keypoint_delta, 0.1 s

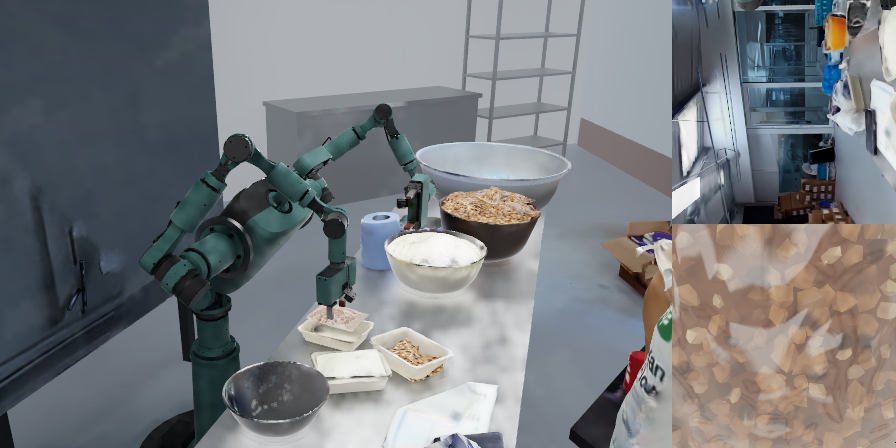R 1 795 1474, -1 100 1, -46 0 -89, 60. L 208 583 1696, -37 -1 -93, -1 100 0, 86. Base. Camera 876, 0 34 94, 100 0 0

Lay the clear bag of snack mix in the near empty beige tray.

R503504500485500464522501536 L500500500500504500500495500
